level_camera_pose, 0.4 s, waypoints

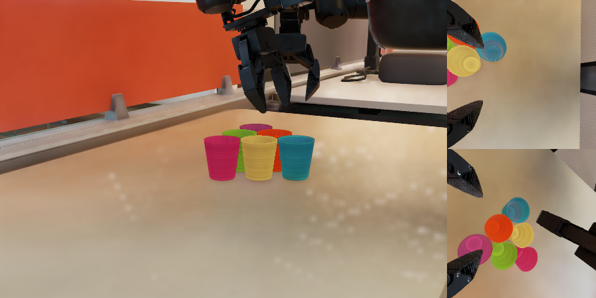R 134 179 1197, -13 83 -55, -97 -1 22, 92. L 102 174 1029, 29 94 -18, -52 0 -85, 92. Camera 321, 0 23 97, 100 1 0
R533545549487583445403499522092 L525544507529594482448500415092

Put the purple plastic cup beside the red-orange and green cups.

R537544548487582445403499523092 L525544507529594482449500414092
